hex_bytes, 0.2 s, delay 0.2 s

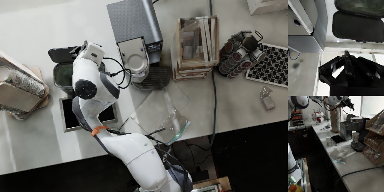R -242 1178 401, -15 70 69, -98 0 -22, 0. Camera 1572, 0 99 16, 100 0 0

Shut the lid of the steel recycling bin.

89E7F88AE81386E806FF7
